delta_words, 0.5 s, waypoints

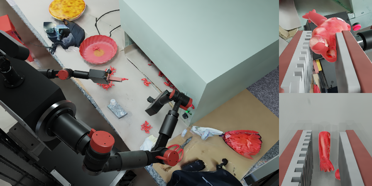R 67 1214 673, -32 90 28, 63 -1 78, 13. L -108 1093 781, 99 1 -15, -5 -93 -36, 11. Camera 1248, 0 84 54, 100 0 0

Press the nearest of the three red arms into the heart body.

R left 1 down 6 near 1 tipnear 1 close 1 L right 0 tipaway 46 tipright 7 close 5
